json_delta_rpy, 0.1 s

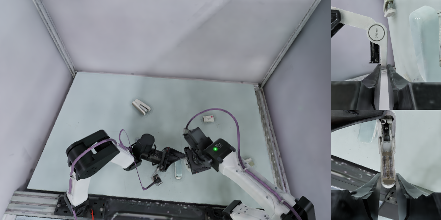R 165 -148 135, 23 16 -96, 38 -92 -7, 22. L 226 -99 89, -18 -96 -22, 16 19 -97, 8. Camera -84 -28 938, 54 2 -84, 7 -100 2

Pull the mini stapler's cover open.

{"right": {"position": {"x": -0.4, "y": 0.0, "z": 0.6}, "grip": 0.21}, "left": {"position": {"x": 0.2, "y": -0.5, "z": 0.9}, "rotation": {"roll": -0.2, "pitch": -0.1, "yaw": -0.1}, "grip": 0.00}}
